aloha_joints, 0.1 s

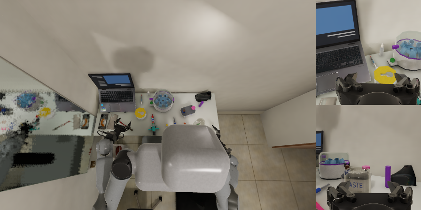R joints 76 -69 -122 78 42 35 -66, 275 -372 112, 87 49 -5, 49 -87 -2, 89. L joints 116 -69 -71 -137 -23 32 32, 300 322 250, 79 -23 -56, -28 -96 0, 89. Camera 29 41 1296, 36 2 -93, 2 -100 -2
[2.033, -1.208, -1.243, -2.385, -0.408, 0.563, 0.552, 1.00, 1.323, -1.197, -2.123, 1.363, 0.724, 0.619, -1.148, 1.00]

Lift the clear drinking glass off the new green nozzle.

[2.033, -1.208, -1.243, -2.385, -0.408, 0.563, 0.552, 1.00, 1.358, -1.230, -2.126, 1.330, 0.692, 0.640, -1.176, 1.00]
